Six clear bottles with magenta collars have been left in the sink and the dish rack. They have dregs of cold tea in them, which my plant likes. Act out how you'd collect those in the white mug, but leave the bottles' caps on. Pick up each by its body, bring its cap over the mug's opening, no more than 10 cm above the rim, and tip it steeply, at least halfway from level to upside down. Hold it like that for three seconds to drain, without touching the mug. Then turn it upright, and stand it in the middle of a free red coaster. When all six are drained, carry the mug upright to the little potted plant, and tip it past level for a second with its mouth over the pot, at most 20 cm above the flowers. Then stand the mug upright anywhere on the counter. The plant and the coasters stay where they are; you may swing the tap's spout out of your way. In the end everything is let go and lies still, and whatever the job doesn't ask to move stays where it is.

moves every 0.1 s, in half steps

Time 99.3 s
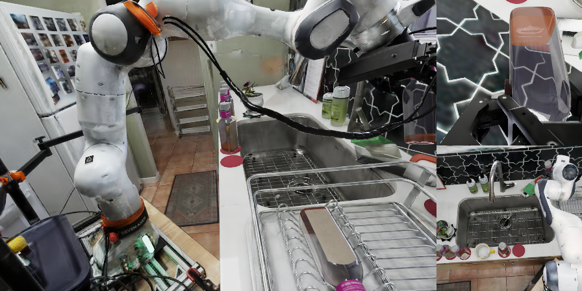C526 R614547370562579497460535585059e456496383

R587600383559522489490
R563612396552520494490
R547616407544516496490
R535602436534512497490
R527590458526508497490
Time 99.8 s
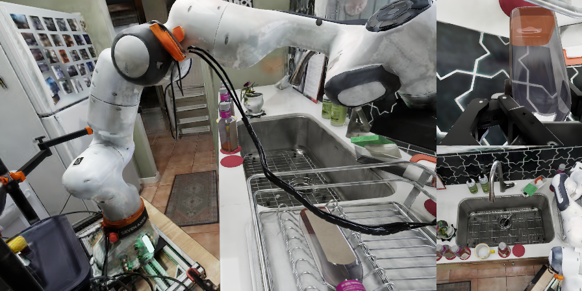C526 R624569348565575513474506596059e470507374

R521572482518504497490
R515558495511502496490
R513546502507500497490
R509538502506500497490
R506524501
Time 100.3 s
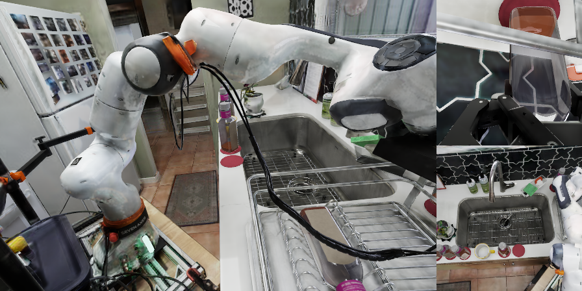C526 R626580346565574516475501597059e474511372

R504514499
R504506499
R502504500
R502504500
R502504500
